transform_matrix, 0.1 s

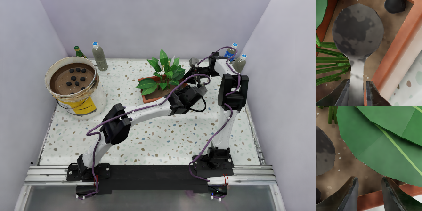R 445 -210 120, 15 93 -33, 98 -10 15, 20. L 333 -157 149, 83 -21 -51, -54 -51 -67, 12. Camera -204 10 951, 50 -6 -86, -8 -100 2
right matrix: -0.102 0.984 0.147 0.445 0.349 -0.103 0.931 -0.210 0.932 0.146 -0.333 0.120; gripper: 0.020
left matrix: 0.120 -0.542 0.832 0.333 -0.836 -0.507 -0.210 -0.157 0.536 -0.670 -0.514 0.149; gripper: 0.012

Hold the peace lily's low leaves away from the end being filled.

right matrix: -0.103 0.984 0.147 0.445 0.349 -0.102 0.931 -0.210 0.931 0.147 -0.333 0.120
left matrix: 0.025 -0.514 0.857 0.334 -0.956 -0.263 -0.130 -0.148 0.292 -0.816 -0.498 0.155; gripper: 0.001
